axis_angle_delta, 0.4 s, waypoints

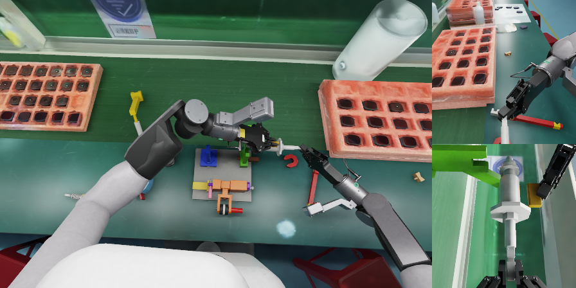R 371 -292 173, 71 70 0, 0 -1 100, 10. L 371 -188 219, -1 -86 -52, -100 0 1, 7. Camera 142 -32 841, 33 1 -94, 4 -100 0

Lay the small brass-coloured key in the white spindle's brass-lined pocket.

right position: 0.0 0.0 0.0; gripper: 0.0
left position: 0.1 0.1 -0.5; rotation: 0.88 0.48 -0.02 1.0; gripper: 0.0
